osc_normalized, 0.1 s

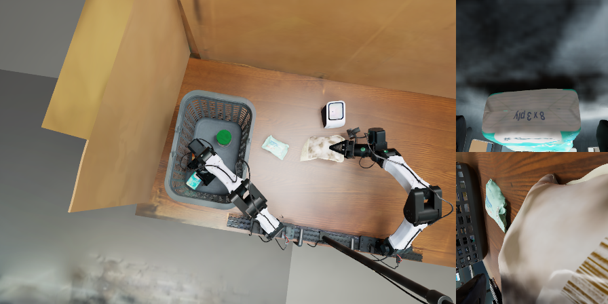R 402 26 69, -2 86 -50, -1 -50 -86, 60. L 174 625 53, -42 33 -84, -53 -84 -6, 80. Camera 129 475 1315, 14 2 -99, 16 -99 0

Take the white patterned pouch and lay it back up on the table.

[0.002, -0.045, -0.013, 0.000, 0.000, 0.000, -0.22, -0.006, 0.003, -0.010, 0.000, 0.000, 0.000, -0.60]
